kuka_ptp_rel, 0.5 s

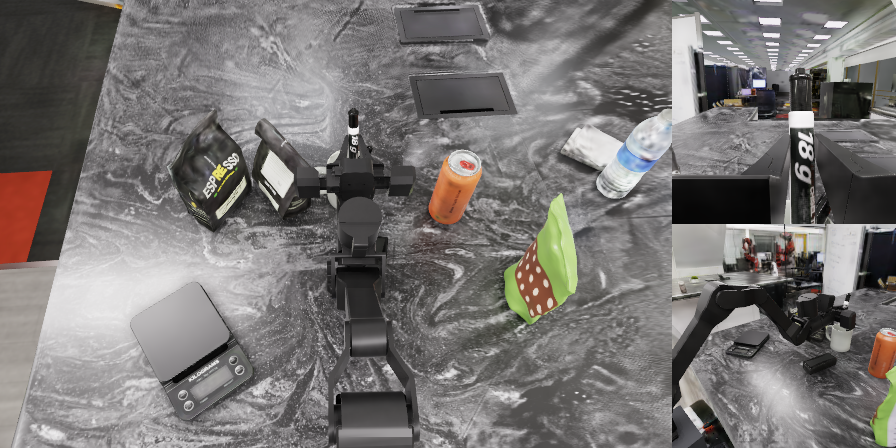R joints -13 133 82 60 0 0, 623 -146 182, 96 -22 15, -23 -97 1, 14. Camera 152 4 767, 48 -13 -87, -24 -97 1

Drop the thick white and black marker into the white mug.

PTP_REL {A1 -0.02, A2 3.02, A3 -1.81, A4 4.76, A5 -0.02, A6 0.00}
GRIP(7.2)
